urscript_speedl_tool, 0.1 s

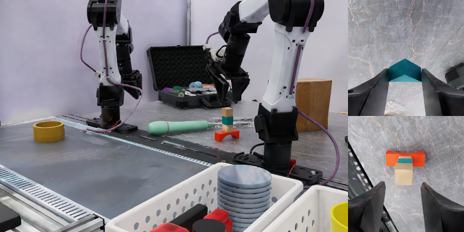R 162 212 1137, -21 91 37, 88 0 48, 45. L -148 260 1497, 10 99 13, 26 -16 95, 40. Camera 339, 0 23 97, 100 0 0

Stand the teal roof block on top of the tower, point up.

speedl(in_tool([-0.005, 0.050, -0.034, -0.09, 0.02, 0.15]), a=5) # right
rq_move(121) # right
speedl(in_tool([-0.060, 0.006, -0.027, -0.17, 0.12, 0.39]), a=5) # left
rq_move(255) # left
